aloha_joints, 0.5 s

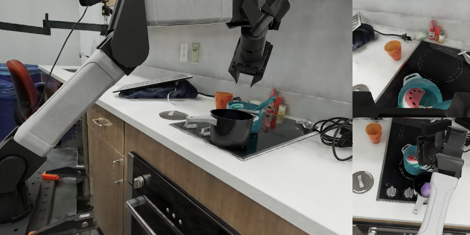R joints 4 134 142 -48 -40 -19, 565 140 160, 54 68 -49, 72 -67 -15, 40. Camera 135 -426 234, 35 89 -28, 93 -35 7
[0.072, 2.330, 2.477, -0.838, -0.699, -0.324, 0.54]

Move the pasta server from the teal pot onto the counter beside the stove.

[0.080, 2.369, 2.486, -0.829, -0.742, -0.349, 0.53]
